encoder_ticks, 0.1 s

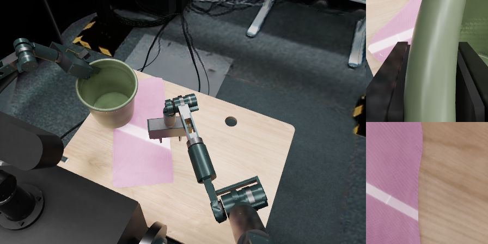R joints -51 105 51 -51 13 80 10, 501 12 40, 15 9 -98, 51 -86 0, 65. L joints -105 -55 121 -117 -33 68 -19, 567 344 213, 55 -35 -76, -42 -90 11, 13. Camera -42 -280 1126, 49 22 -84, 41 -91 0
1471,3245,2624,1470,2192,2962,2157,65,856,1421,3423,719,1673,2818,1833,13

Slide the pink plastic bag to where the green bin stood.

1471,3244,2624,1470,2192,2962,2157,60,856,1421,3423,719,1673,2818,1833,0
